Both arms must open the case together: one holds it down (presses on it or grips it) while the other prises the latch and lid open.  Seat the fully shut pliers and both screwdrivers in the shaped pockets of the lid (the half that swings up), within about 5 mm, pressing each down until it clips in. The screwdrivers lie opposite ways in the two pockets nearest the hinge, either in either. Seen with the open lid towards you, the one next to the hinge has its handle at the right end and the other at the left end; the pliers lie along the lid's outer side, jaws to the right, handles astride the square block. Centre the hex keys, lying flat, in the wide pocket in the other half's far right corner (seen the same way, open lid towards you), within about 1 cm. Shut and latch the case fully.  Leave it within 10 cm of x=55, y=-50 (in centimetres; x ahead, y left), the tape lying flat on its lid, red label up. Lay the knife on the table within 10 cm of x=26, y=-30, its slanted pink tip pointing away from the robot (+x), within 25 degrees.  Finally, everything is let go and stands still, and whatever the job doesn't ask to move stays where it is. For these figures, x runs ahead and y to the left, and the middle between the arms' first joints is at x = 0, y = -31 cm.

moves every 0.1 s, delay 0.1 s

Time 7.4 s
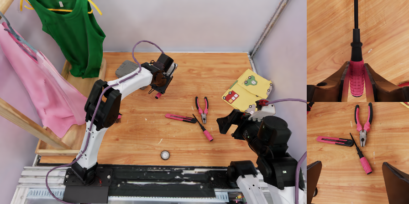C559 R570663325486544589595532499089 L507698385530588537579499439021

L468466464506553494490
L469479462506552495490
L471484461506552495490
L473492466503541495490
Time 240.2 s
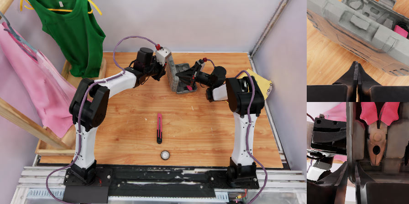C559 R524678394409493540492600500011 L513683405568547556564499423000

R499503498497499500490
R499503498497499500490
R499503498
R499503498
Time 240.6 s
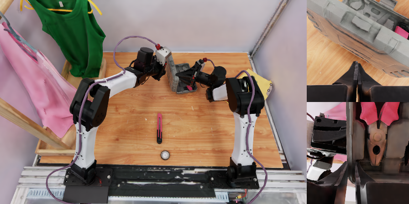C559 R524678394409493540492600499011 L513684405568547556565498424000

R499503498
R499503498
R499503499
R499503498
R499503499
R499503499
R499503499
R499502499
R499503499
R499502499
R499502499
R499502499
R499502499
R499501499 L504501500
L509501500500499500500
R499501499 L514501499
R499502499 L517501498500500500500
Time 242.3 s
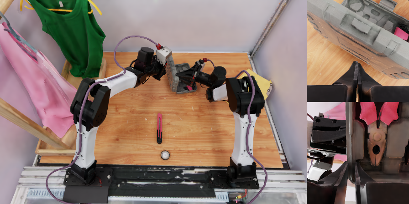C559 R524678394409493540492600499011 L514683405568547556565499424000

R499501499 L512502498
R499501499 L505502500
R499501499499499499518 L499503501
R499500499499499499518 L498502501
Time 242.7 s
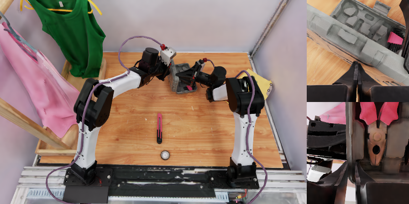C559 R524678394409493540492600498011 L518683405568547556564499423000

R499499499500499499517 L498502501
R500492502507501499500 L498502501
R509491501508500499500 L499502501
R517491500508499499500
